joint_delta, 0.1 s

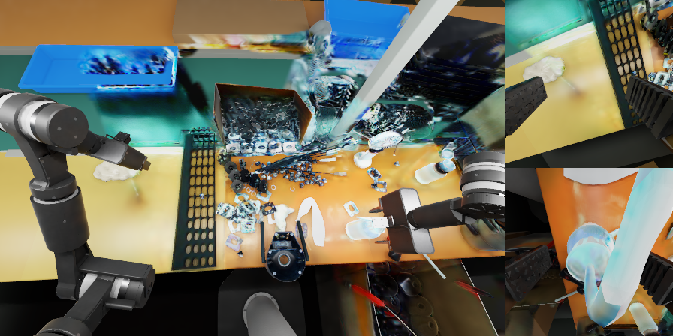R joints -44 58 41 -115 60 115 -24, 376 -282 142, 1 0 -100, 100 -7 1, 80. L joints -124 -92 102 -106 -9 128 2, 568 402 216, 19 -7 -98, -34 -94 0, 80. Camera 323 120 735, 38 -7 -92, -5 -100 6

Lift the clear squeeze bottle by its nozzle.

R509494472511505478504461
